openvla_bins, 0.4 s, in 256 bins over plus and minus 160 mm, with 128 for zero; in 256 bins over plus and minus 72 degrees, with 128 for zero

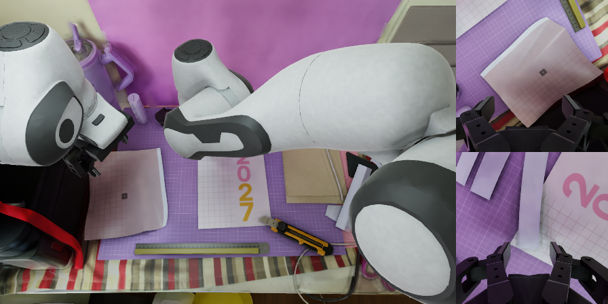R -64 -25 817, -1 47 88, 54 74 -39, 52. L -258 8 653, -1 46 89, -50 76 -40, 85. Camera 757, 1 -47 -88

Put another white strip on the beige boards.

128 128 128 128 128 128 156 128 128 128 128 128 128 255
